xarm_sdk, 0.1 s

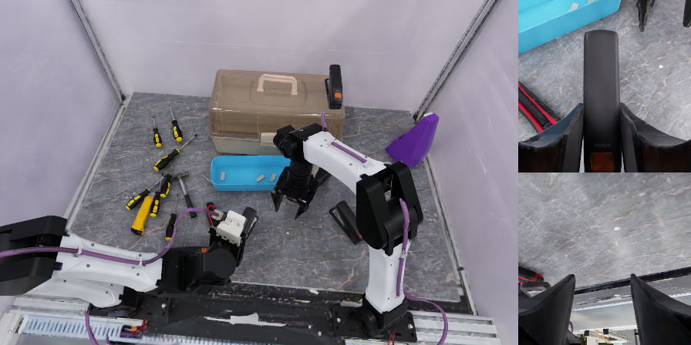R 262 -81 88, -12 3 -99, -38 -92 2, 54. L 174 43 110, 87 -37 -32, -39 -92 -1, 29. Camera -127 -19 854, 55 3 -83, 7 -100 1
right.set_servo_cartesian([262.0, -81.5, 88.4, 178.9, 6.8, -22.5])
right.set_gripper_position(513)
left.set_servo_cartesian([174.3, 43.1, 110.1, -178.2, -71.5, -24.8])
left.set_gripper_position(277)

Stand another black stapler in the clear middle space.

right.set_servo_cartesian([263.0, -99.3, 92.4, 179.7, 0.5, -16.5])
right.set_gripper_position(515)
left.set_servo_cartesian([194.7, 49.6, 149.8, -176.8, -71.2, -24.8])
left.set_gripper_position(0)
